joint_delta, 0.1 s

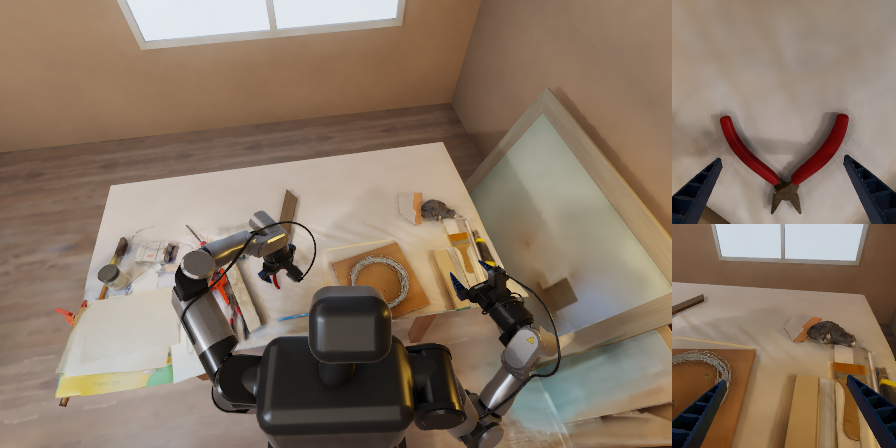R joints 8 -28 -62 -121 85 -78 46, 341 -415 188, 90 35 -27, 37 -93 3, 101. L joints -97 57 -95 -85 -77 -69 -4, 437 198 24, 1 0 -100, -74 67 -1, 100. Camera -154 -12 1177, 57 0 -82, -2 -100 -2

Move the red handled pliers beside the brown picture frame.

L505496497499496505498499
